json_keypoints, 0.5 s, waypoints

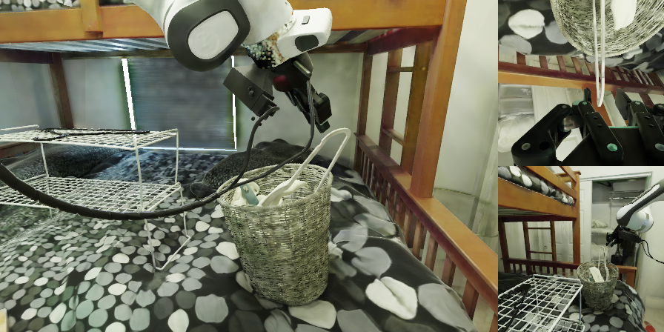R 682 -83 427, 66 4 -75, 24 93 26, 36. Camera 219 -467 524, 58 76 -30, 79 -61 -1
{"arm": {"points": [603.0, -88.3, 517.7, 675.1, -109.3, 420.0, 688.6, -56.6, 434.9]}}

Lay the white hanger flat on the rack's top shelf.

{"arm": {"points": [620.7, -68.4, 462.6, 695.8, -91.0, 367.6, 708.4, -38.0, 381.6]}}
